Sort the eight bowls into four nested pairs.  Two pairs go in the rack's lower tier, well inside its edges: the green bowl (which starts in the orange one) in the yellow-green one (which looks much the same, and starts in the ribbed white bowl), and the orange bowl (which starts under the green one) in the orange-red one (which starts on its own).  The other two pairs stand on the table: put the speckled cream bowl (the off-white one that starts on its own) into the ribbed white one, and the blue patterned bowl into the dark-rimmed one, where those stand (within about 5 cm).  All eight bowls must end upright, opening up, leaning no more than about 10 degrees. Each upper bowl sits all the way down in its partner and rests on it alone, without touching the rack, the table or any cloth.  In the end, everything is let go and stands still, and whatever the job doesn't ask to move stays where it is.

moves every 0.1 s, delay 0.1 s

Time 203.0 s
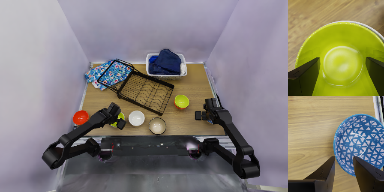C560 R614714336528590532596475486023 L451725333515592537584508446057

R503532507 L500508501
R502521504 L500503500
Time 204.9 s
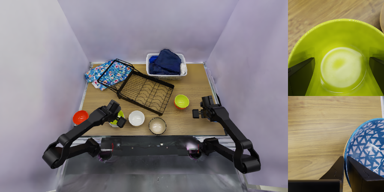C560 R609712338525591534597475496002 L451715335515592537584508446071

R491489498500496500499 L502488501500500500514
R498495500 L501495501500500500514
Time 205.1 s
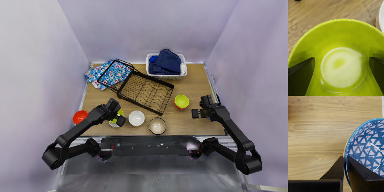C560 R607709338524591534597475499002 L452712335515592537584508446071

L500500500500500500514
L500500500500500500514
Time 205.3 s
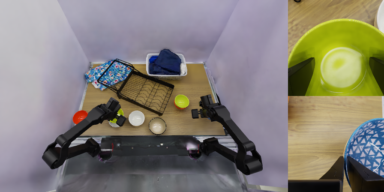C560 R607709338524591534597475498002 L452712335515592537584508446071

L501499500500500500514
L500499501500500500514
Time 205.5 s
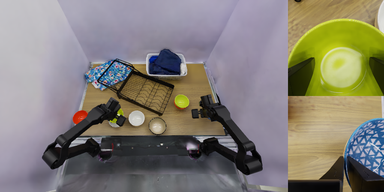C560 R607709338524591534597475498002 L452712335515592537584508446071

L500499501500500500514
L500500500500500500514
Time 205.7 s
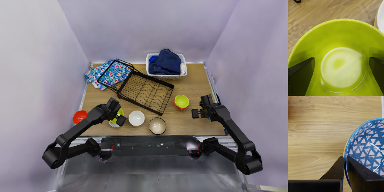C560 R607709338524591534597475498002 L452712335515592537584508446071

L500500500500500500514
L500500500500500500514
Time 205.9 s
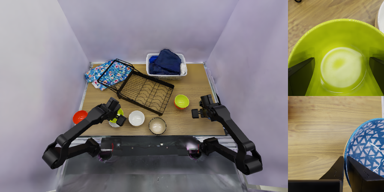C560 R607709338524591534597475498002 L452712335515592537584508446071

L500500500500500500514
R490498496500494500499 L506496507500500499514
R480496493500489500499 L511493513500501499514
R463494486500478500499 L521489527500501499514
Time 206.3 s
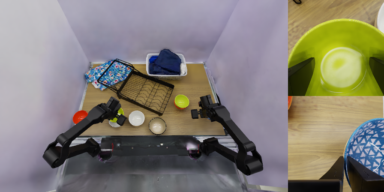C560 R604708337522591536597475505002 L454711337515592537584508446071

R452492482501470500499 L529486538499501499514
R445492479501465501499 L535486546499502498514
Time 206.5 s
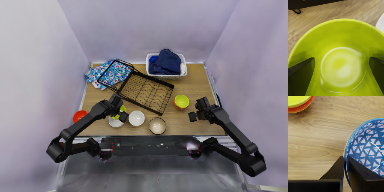C560 R595707333514591540593475525002 L459708345516592536583507445071

R444494478500464500499 L537487549499502498514
R442494477500464500499 L538492549499501499514
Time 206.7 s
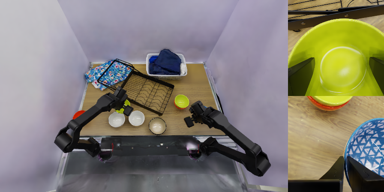C560 R584705329503590543585475547002 L467706355518592535583505444071

R441494477500464501499 L538495550500500498514
R439495476500465501499 L538502549500501498514
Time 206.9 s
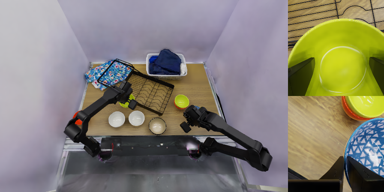C560 R573704324493591542571475566002 L474705365519592535582505443071

R437495475501465501499 L538506549499501498514
R435495474501468501499 L535515545499501499514
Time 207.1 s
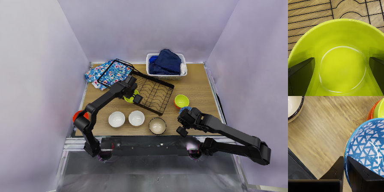C560 R561704320482590539553475581002 L482707375520592534582503443071

R435495474500470501499 L532520541499500499514
R437496475500474500499 L522521529500500499514
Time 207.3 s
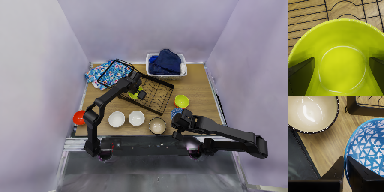C560 R551703316476590536539475589002 L487710381521592533582502443071

R439497476500477500499 L515517518500500499514
R454497481500484501499 L506509508500500499514
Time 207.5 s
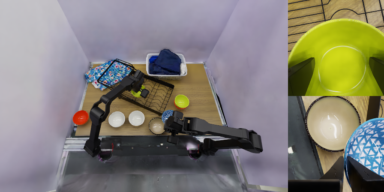C560 R536702310469590530518475595002 L491715387521592533582502443071

R469498487500490501499 L502502503500500499514
R486500494500495500499 L500500500500500500514
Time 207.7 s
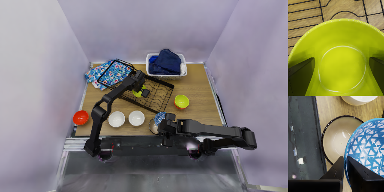C560 R530702307467590527511476596002 L492716387521592533582501442071

R495500498 L500500499500500500514
L500500500500500500514
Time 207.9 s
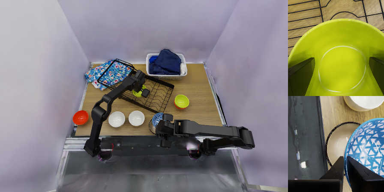C560 R528702307466590526510476596002 L492716387522592533582501442071

L500501500499500500514
L500499501500500500514
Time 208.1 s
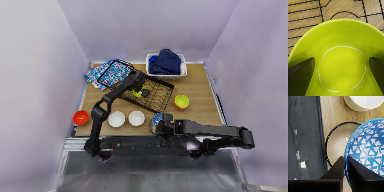C560 R528702307466590526510476596002 L492716387522592533582501442071

L500500500500500500514
L500501500500500500514
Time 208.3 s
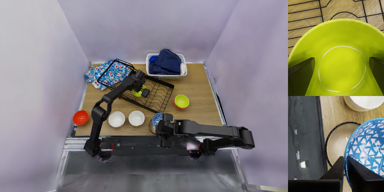C560 R528702307466590526510476596002 L492716387521592533582501442071

L500500499500500500514
L500500500500500500514
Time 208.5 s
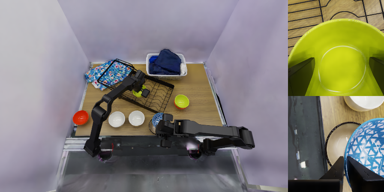C560 R528702307466590526510476596002 L492716387521592533582501442071

L500499500500500500514
R497507499 L503506503500500500514
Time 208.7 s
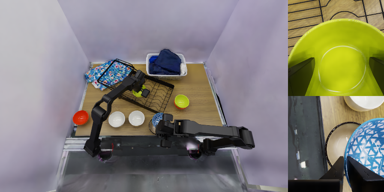C560 R528702307466590526510476596002 L492716388522592533582501443071

R494513498 L506512507500500501514
R490525496500501500499 L507518508500500501514
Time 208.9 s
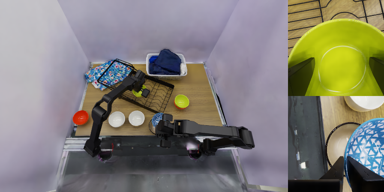C560 R527705306466590526509476597002 L493718389521592533582501442071

R488532495 L506520507500500501514
R492531497 L503517504500499500514
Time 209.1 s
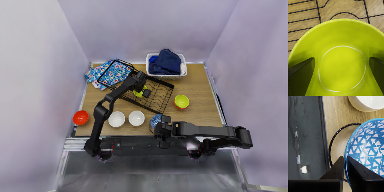C560 R525709305466590526510476596002 L494721390521592533582502442071

R497526499 L501512501500499500514
R500518500 L500507500499500500514
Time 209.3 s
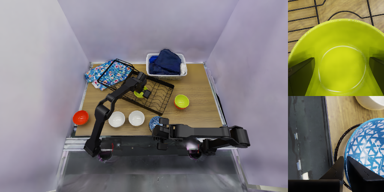C560 R524716305466590526510476596002 L494725390521592533582502443071

R500513500 L499502501500500500514
R500506501 L500500500500500500514
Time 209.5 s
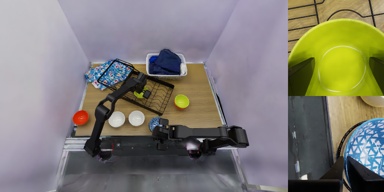C560 R524718305466590526510476596002 L494725390521592533582502443071

R500503500 L500500500500500500514
L501499500500500500514
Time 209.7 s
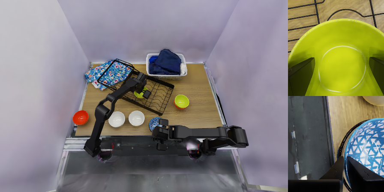C560 R524719305466590526510476596002 L494725390521592533582502443071

L500500500500500500514
L500500500500500500514
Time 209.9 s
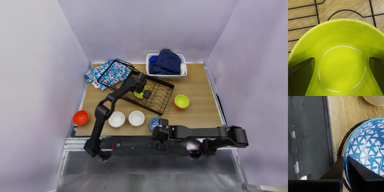C560 R524719305466590526511476596002 L494725390521592533582502443071

L500500499500501500514
L499500500500500500514
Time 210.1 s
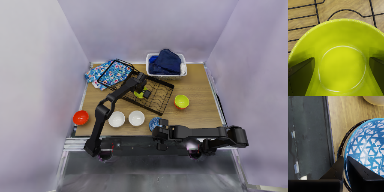C560 R524719305466590526511476596002 L494725390520592532582502443071

L500500500500500500514
L500500500500500500514
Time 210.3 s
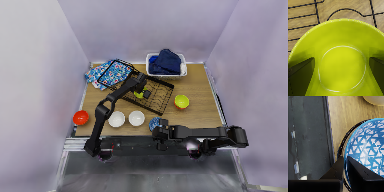C560 R524719305466590527511476596002 L494725390521592532582502443071

L500500500500500500514
R501500501500500501523 L500500500500500500486
R501500500500500501523 L500500500500500500486
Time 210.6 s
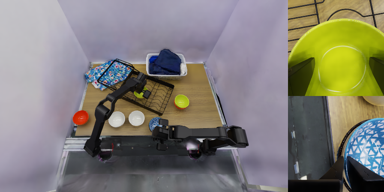C560 R524719305465590527511476596006 L494725390521592532582502443068

R500500500500500500518 L500500500500500500490
L500500500500500500508
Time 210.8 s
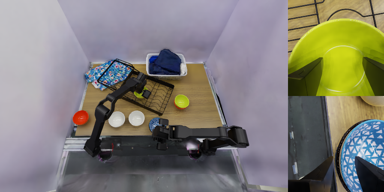C560 R524719305465590527511475596025 L494725390521592532582502443060

hold
hold
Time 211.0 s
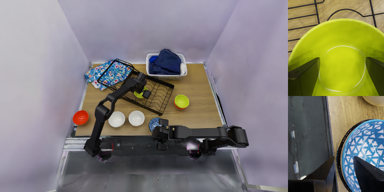C560 R524719305466590527510475596024 L494725390521592532582502443057

hold
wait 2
R503491501 L499490498500500500466
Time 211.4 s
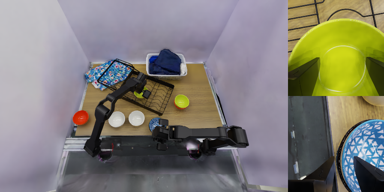C560 R524719305466590527510475596024 L494725390521592532582502443057

R505483501 L498479496500500500466
R516479516500507504500 L492468485499500499480
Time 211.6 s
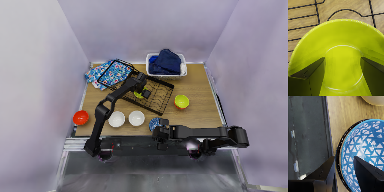C560 R525716305466590527511475596024 L494721390520592532582502443022

R526481531499514507500 L487463473499501498500
R535487545499521509500 L480475454497502497500
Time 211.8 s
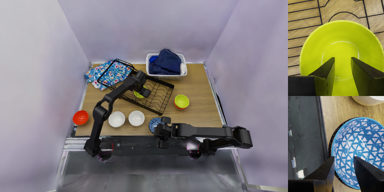C560 R530712311464588530520476595024 L491714385522592532582501443025

R538491550500523511500 L476489442496502496500
R540494552501524511500 L474500437494502496500
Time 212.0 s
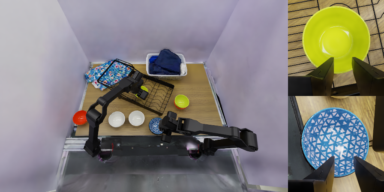C560 R537711321463586535537479590024 L487711374525592529581497441022

R540494552501524511500 L474502437495502495500
R540495551502524511500 L474505439495502495500
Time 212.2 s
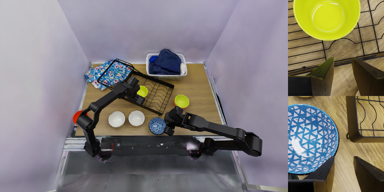C560 R545710331464583543553481582024 L481710361528593525580492441022

R540497551503525511500 L475508441495503495500
R538497550504523510500 L482509456496502497500
